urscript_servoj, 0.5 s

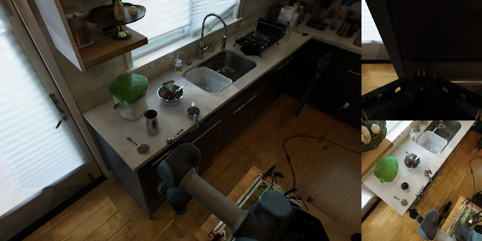R joints -174 -6 99 -241 -95 4, 648 183 -213, 85 0 -53, 0 -100 0, 1. Camera 15 514 1079, 50 -48 -73, -69 -72 0
servoj([-3.0308, -0.1004, 1.7236, -4.2020, -1.6645, 0.0612])
rq_move(251)

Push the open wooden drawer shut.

servoj([-3.0336, -0.1008, 1.7137, -4.1944, -1.6678, 0.0581])
rq_move(254)
